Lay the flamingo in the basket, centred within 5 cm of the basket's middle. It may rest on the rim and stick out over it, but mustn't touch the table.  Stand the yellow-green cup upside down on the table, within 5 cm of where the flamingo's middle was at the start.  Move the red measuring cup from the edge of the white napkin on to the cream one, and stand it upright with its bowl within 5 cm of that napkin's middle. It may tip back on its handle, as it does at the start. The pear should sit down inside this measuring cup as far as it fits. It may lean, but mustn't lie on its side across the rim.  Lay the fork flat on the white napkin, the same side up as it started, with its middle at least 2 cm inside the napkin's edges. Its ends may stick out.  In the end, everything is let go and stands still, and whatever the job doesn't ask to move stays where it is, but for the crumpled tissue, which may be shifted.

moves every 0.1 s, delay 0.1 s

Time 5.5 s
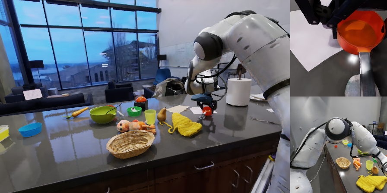C515 R613606501523595521431501572071e573488387

R499503498
R499502497
R498502497
R498502497
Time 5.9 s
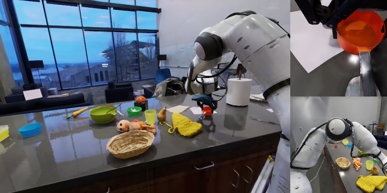C515 R613607502522595521430500572071e573488388

R498502497
R498502497
R498502497
R498502497
R498502497
R498502497
R498502497
R498502497
R497491498
R495479500
R486465506
R477451512
R468455515
R461465517
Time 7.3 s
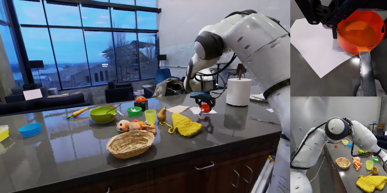C515 R609601505521595523429499570071e573488387

R463478515498503499490
R464488516497503498490
R465495520497503497490
R467498521498503496490
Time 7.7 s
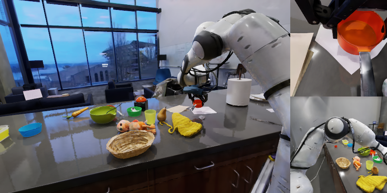C515 R597594511518596523429497570071e571488386

R466499524498503496490
R464499525499503496490
R466497525499503496490
R465497526499504497490
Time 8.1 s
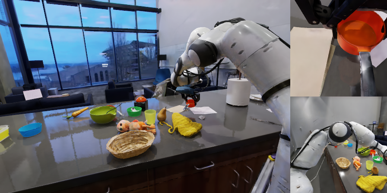C515 R585595517518596522428497570071e568494390

R464496527499504497490
R466496526499504497490
R469504525499503497490
R473510522499503497490
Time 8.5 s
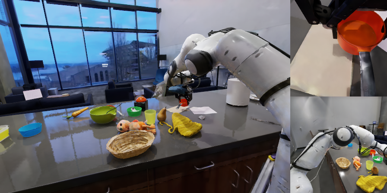C515 R574595524519596522429498570071e565502393

R478514519499503497490
R486511514499503497490
R492511510499503497490
R495509506499503498490
